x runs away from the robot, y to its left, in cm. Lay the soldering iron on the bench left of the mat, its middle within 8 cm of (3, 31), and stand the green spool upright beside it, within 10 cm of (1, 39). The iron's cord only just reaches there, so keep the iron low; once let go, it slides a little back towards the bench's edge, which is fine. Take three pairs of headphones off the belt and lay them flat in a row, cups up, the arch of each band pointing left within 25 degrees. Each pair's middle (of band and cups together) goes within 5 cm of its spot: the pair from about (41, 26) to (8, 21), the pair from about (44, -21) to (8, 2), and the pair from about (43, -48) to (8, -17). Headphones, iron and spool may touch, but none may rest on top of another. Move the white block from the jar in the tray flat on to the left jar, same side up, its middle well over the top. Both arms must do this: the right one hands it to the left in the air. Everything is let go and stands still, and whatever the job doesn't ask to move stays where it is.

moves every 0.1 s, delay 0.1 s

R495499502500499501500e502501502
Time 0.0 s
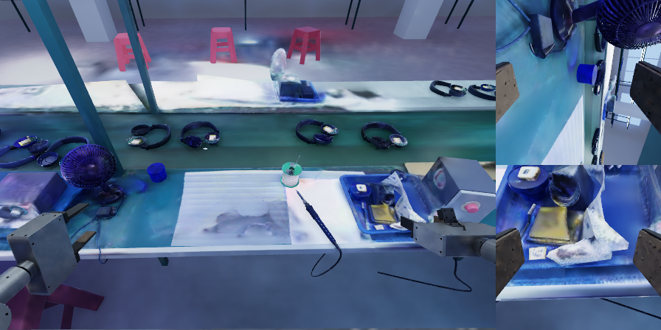C542 R612632341502564577600499499078e611606194 L392631343504538592502407538078e409596184 E500543

R479496507501494502500e508505508 L497500499
R459494513501489504500e515510516 L497500499
R439491516502484506500e522515526 L498499500
R423488515502479507500e528517534 L498499500
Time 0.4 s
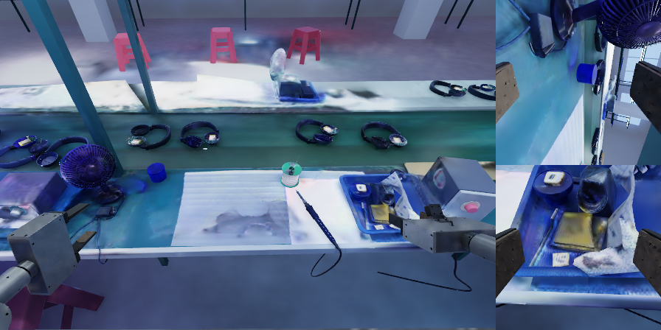C542 R601631344491564577600503509078e615608199 L392631343505538592502407538078e409596184 E500543

R412486508501474506500e533519545 L498500500
R405484500501470505500e536518555
R404485488500467503500e538515564
R409489476499465499500e539511573
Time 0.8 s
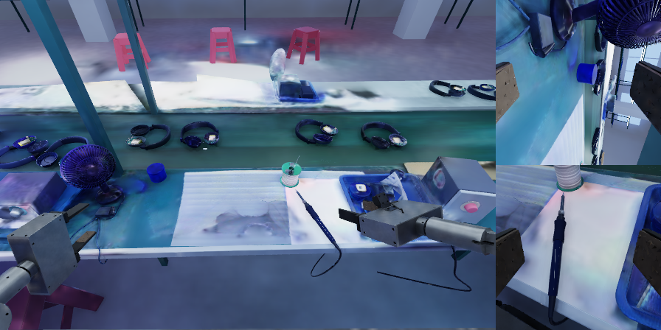C542 R564626346457561566588513546078e628615219 L392631343505538592502407538078e409596184 E500543

R421495466499465495500e538503580
R438503460499465492500e536495584
R458511458498466488500e533485587
R480518462498468483500e529476588
